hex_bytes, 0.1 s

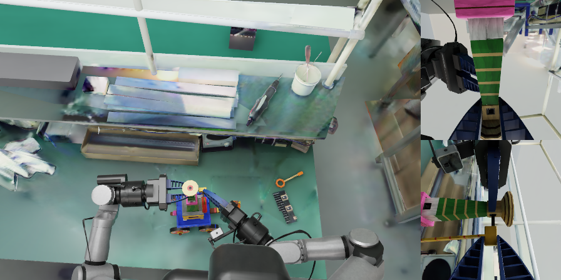R 9 975 290, -76 1 65, 0 -100 1, 16. L -51 969 295, 100 0 7, -7 0 100, 20. Camera 1356, 2 89 45, 100 -2 0

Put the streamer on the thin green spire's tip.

81F80D815800800800FC5800800800800800800EEC
